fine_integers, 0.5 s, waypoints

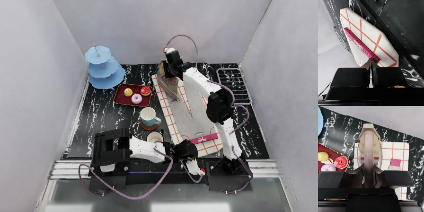R 541 -11 134, 73 24 -64, 31 -95 0, 26. L 119 -111 43, 34 -61 -71, -35 62 -70, 0. Camera -124 33 850, 51 2 -86, 0 -100 -3
54119,-1126,13417,-26984,-4358,-12619,2572,11946,-11125,4310,-6912,26517,-10876,0

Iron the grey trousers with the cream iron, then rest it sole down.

53728,-1291,12406,-27195,-4035,-12623,0,11765,-11029,4046,-6941,26710,-10691,0
